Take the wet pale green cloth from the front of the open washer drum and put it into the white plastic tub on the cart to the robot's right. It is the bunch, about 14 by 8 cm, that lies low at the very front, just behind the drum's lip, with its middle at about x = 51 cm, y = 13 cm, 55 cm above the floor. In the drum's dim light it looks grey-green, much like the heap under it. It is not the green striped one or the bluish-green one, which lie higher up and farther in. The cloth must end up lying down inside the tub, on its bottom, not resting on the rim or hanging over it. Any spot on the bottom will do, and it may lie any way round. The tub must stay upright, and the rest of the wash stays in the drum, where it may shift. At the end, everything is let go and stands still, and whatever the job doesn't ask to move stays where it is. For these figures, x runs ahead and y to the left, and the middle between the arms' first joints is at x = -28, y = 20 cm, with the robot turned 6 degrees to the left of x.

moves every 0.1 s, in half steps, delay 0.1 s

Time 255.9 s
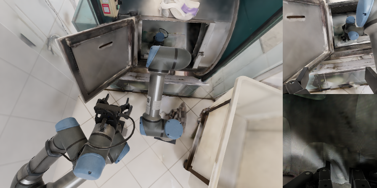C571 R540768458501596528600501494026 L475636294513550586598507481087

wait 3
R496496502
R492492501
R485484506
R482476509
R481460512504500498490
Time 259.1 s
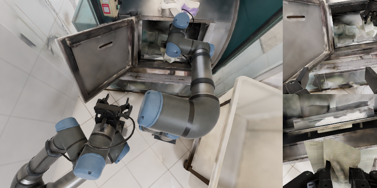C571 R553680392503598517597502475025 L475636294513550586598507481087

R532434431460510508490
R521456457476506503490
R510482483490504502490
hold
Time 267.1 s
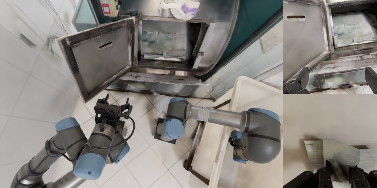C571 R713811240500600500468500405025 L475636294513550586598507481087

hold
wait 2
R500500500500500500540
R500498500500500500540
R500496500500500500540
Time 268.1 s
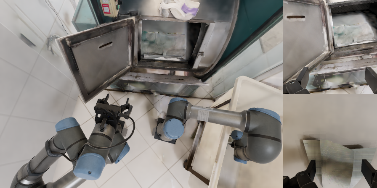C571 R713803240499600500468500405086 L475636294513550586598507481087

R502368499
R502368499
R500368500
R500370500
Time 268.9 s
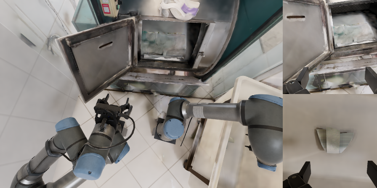C571 R713755240499600500468500405087 L475636294513550586598507481087

R503368501
R503366501
R504366500
R503366501
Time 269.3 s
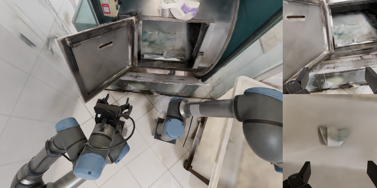C571 R713732240499600500467500405087 L475636294513550586598507481087

R503368501
R501368502
R503366501
R501366502
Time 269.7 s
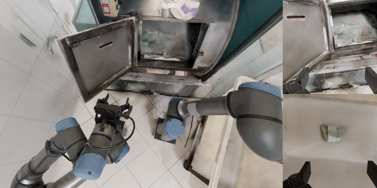C571 R713708240499600500467500405087 L475636294513550586598507481087

R503366501
R501414502
R503462501
hold
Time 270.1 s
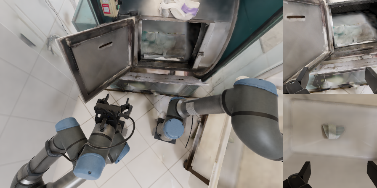C571 R714692240499600500467500405087 L475636294513550586598507481087

hold
hold
hold
hold
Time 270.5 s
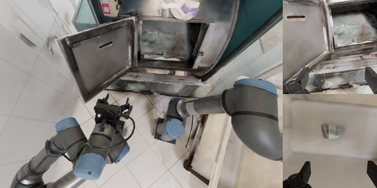C571 R714692240499600500467500405087 L475636294513550586598507481087

hold
hold
hold
hold
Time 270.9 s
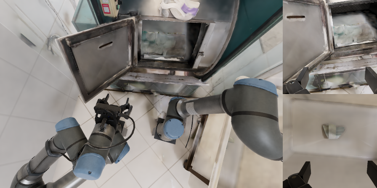C571 R714692240499600500468500405087 L475636294513550586598507481087

hold
hold
hold
hold
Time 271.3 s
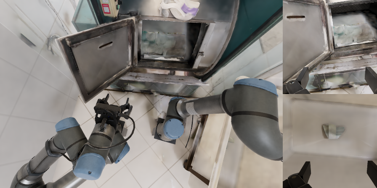C571 R714692240499600500468500405087 L475636294513550586598507481087

done
